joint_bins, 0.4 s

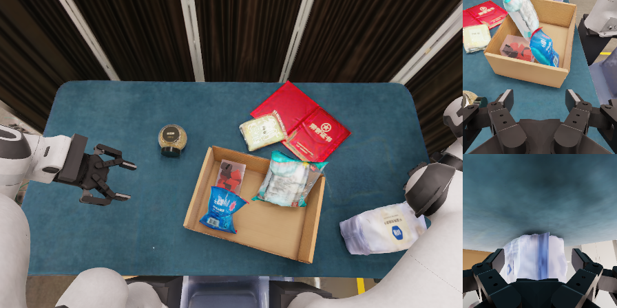R joints -33 65 -16 -62 8 66 -53, 361 -602 47, -66 56 -51, -66 -76 2, 85. L joints -109 29 139 -153 -50 90 101, 316 251 241, -2 -71 -70, -100 -1 5, 68. Camera 161 -11 872, 36 1 -93, 6 -100 1

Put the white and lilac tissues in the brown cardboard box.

134 108 128 81 128 158 125 255 128 128 128 128 128 128 128 203
